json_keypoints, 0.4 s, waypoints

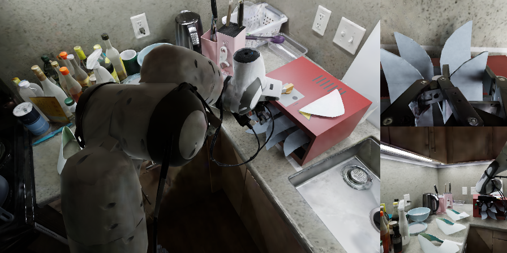R 612 -310 106, 15 -21 -97, 85 52 2, 45. Camera -11 -174 862, 60 13 -79, 8 -99 -10
{"arm": {"points": [594.5, -285.0, 222.5, 584.5, -326.7, 105.8, 639.7, -292.9, 106.9]}}

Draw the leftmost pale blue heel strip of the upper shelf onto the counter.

{"arm": {"points": [564.0, -238.9, 247.3, 570.6, -270.5, 131.0, 591.9, -257.4, 131.4]}}
